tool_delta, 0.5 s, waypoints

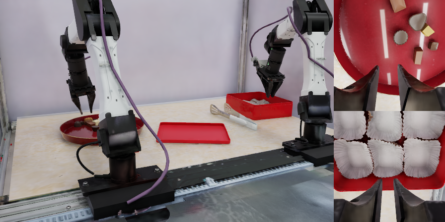R 443 266 1302, -11 94 33, 95 1 31, 17. L -287 273 1051, -1 93 37, 93 -13 34, 28. Camera 367, 0 26 97, 100 0 0

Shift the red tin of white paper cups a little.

R500500500500500500499 L517398515489491493501
